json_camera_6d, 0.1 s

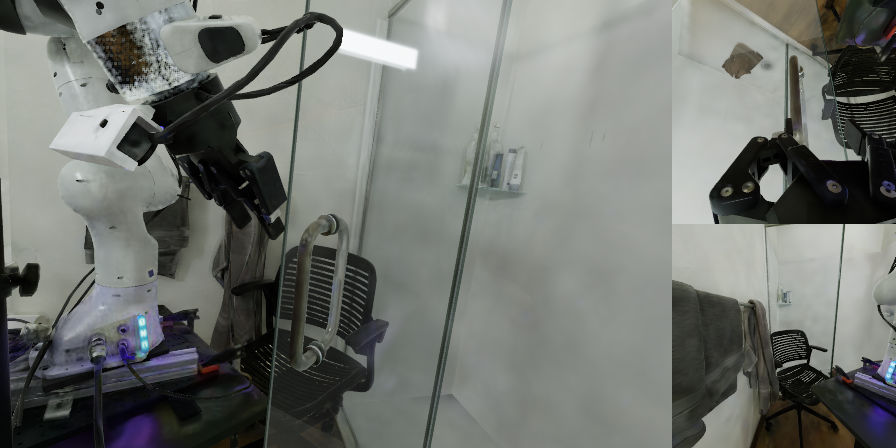R -92 1 392, 30 74 60, -77 -18 61, 59. Camera 545, 11 -98 -15
{"arm": {"position": [-0.092, 0.001, 0.392], "rotation": [-0.565, 0.642, -0.519, -0.769, -0.183, 0.612], "gripper": 0.059}}

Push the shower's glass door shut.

{"arm": {"position": [-0.066, 0.028, 0.400], "rotation": [-0.543, 0.670, -0.507, -0.778, -0.173, 0.605], "gripper": 0.060}}
